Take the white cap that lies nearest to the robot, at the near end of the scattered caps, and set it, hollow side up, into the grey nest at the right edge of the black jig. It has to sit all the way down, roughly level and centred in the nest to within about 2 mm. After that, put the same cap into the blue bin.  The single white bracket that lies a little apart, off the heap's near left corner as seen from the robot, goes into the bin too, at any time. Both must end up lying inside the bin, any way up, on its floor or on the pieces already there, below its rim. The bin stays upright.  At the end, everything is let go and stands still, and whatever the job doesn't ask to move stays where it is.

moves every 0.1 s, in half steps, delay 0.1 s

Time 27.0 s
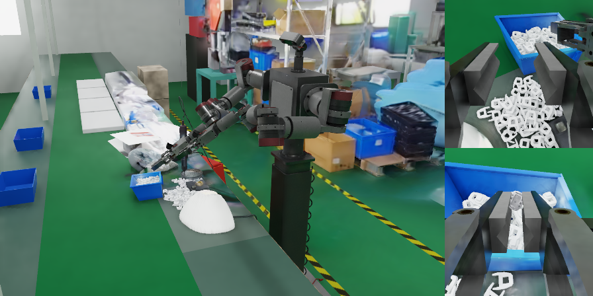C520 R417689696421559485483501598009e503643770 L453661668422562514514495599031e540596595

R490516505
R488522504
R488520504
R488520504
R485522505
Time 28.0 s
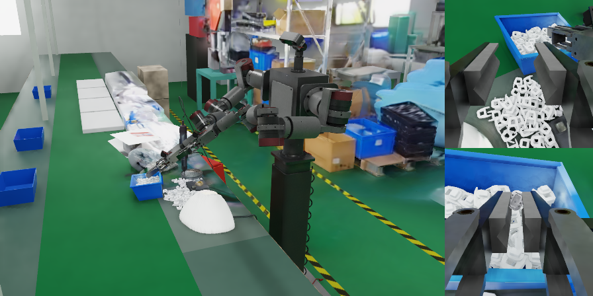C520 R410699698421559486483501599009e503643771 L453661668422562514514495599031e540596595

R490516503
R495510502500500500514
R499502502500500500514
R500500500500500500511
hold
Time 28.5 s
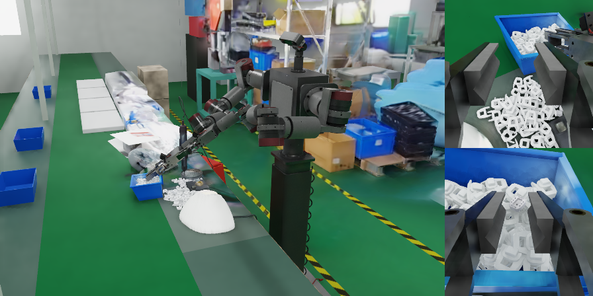C520 R409702699421560485483501599020e503643771 L453661668422562514514495599031e540596595

hold
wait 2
R507488498
R515474495
R522464493
R526458492
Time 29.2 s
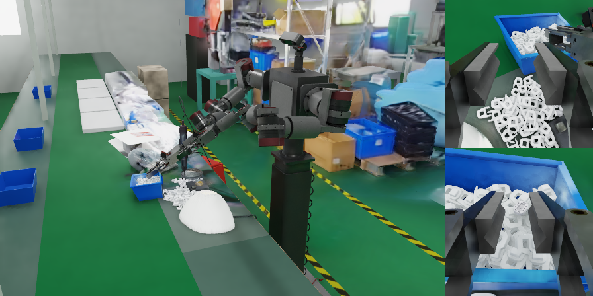C520 R411698698421559485483502599021e504643770 L453661668422562514514495599031e540596595

R554448481
R578438473
R550462478
R514490490
hold
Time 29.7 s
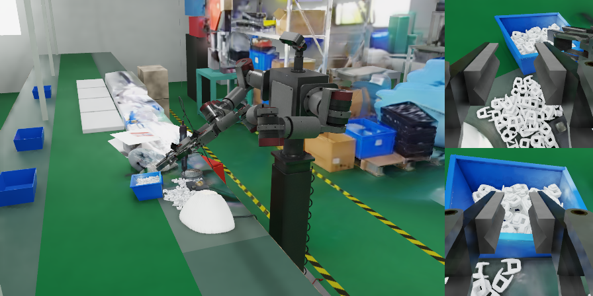C520 R423687694421559485483502598021e508643768 L453661668422562514514495599031e540596595

hold
hold
hold
hold
hold
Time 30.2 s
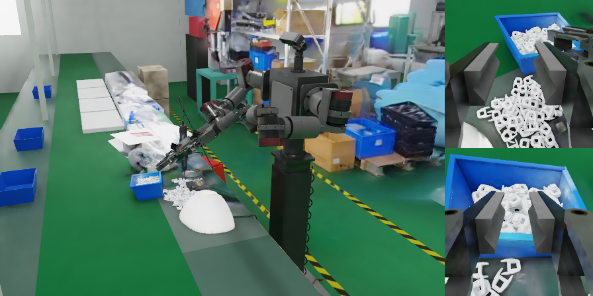C520 R423687694421559485483501598021e508643768 L453661668422562514514495599031e540596595

hold
hold
hold
hold
hold
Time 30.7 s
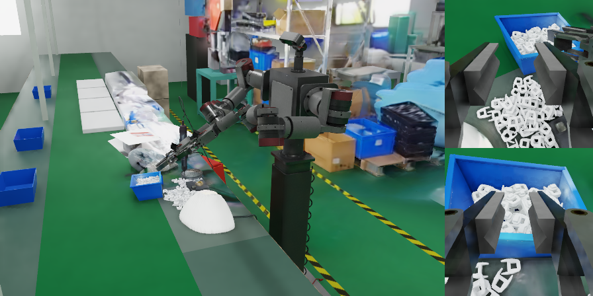C520 R423687694421559485483501598021e508643768 L453661668422562514514495599031e540596595

hold
hold
hold
hold
hold
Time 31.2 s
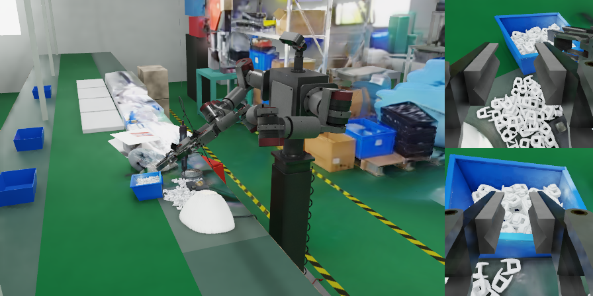C520 R423687694421559485483501598021e508643768 L453661668422562514514495599031e540596595

done
